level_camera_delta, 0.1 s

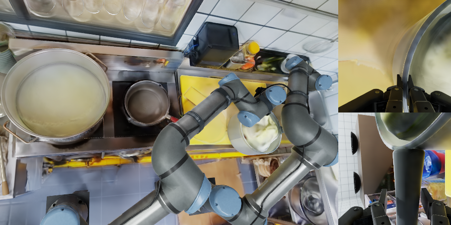R 989 880 235, -13 41 -90, -1 91 41, 48. L 697 887 307, 23 97 4, 78 -16 -60, 6. Camera 1036, 30 91 29, 95 -31 0

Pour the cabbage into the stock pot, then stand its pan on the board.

R503502501500500500501 L501499498499500499494
